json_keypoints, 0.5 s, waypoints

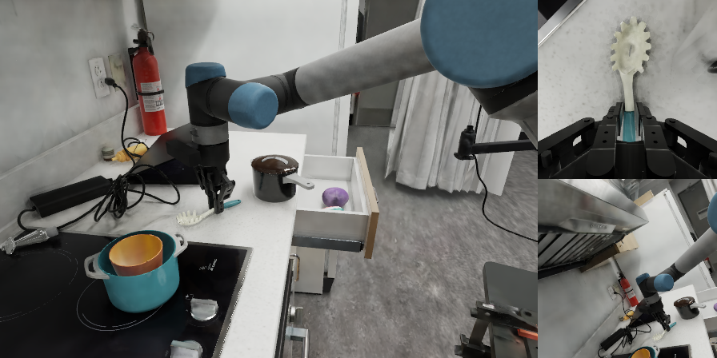R 771 -103 216, 0 0 -100, 92 -38 0, 16. Camera 375 444 614, 39 -81 -45, -90 -43 0
{"arm": {"points": [770.6, -102.7, 336.2, 754.0, -96.3, 216.2, 787.7, -110.3, 216.3]}}

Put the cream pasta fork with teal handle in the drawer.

{"arm": {"points": [770.9, -102.8, 336.9, 761.5, -99.5, 216.9, 780.2, -107.2, 216.9]}}
